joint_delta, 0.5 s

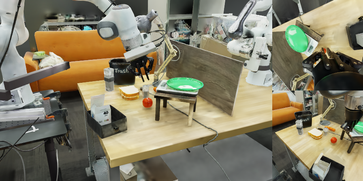R joints -30 17 0 -122 24 155 -126, 570 -310 220, 34 -2 -94, -91 25 -33, 19. Camera 103 -1239 576, 38 84 -38, 91 -41 0

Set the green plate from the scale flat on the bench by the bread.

R716599351539467737773499
